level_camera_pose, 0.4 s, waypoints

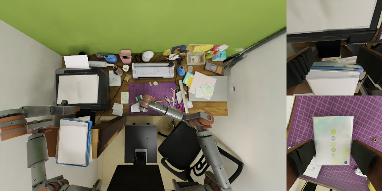R -24 849 31, -9 97 21, 91 0 41, 61. L -467 625 -30, 1 100 0, 100 -1 -3, 72. Camera 897, 0 100 9, 100 0 0
R494712258491597521591500541061 L383656243501600500600499497072

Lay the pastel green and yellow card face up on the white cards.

R481691258464589527572509568057
